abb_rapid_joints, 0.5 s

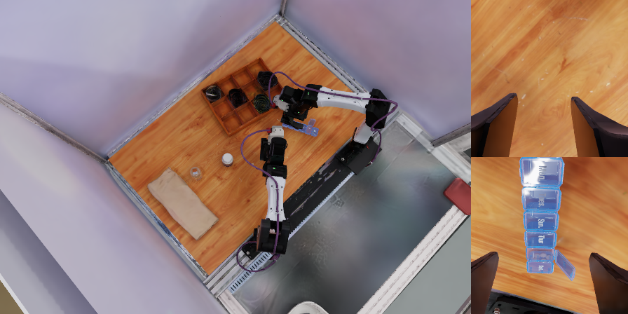R joints 26 97 74 -59 -1 -5, 270 -177 93, 11 7 -99, 51 -86 -1, 80. L joints -50 82 55 -18 -4 -5, 247 24 121, 49 -48 -72, -69 -73 2, 43. Camera 90 399 1467, 17 -17 -97, -68 -73 1
T_ROB_R: MoveAbsJ [25.6,96.8,73.6,-58.8,-0.9,-5.4], vmax, fine, tool0;
T_ROB_R: g_MoveTo 80.4;
T_ROB_L: MoveAbsJ [-49.9,82.4,54.8,-18.4,-4.2,-5.1], vmax, fine, tool0;
T_ROB_L: g_MoveTo 42.7;

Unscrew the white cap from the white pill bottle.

T_ROB_R: MoveAbsJ [24.9,94.9,72.5,-60.1,-3.4,-6.4], vmax, fine, tool0;
T_ROB_R: g_MoveTo 79.6;
T_ROB_L: MoveAbsJ [-40.0,77.6,55.7,-25.5,-1.3,-1.7], vmax, fine, tool0;
T_ROB_L: g_MoveTo 58.8;
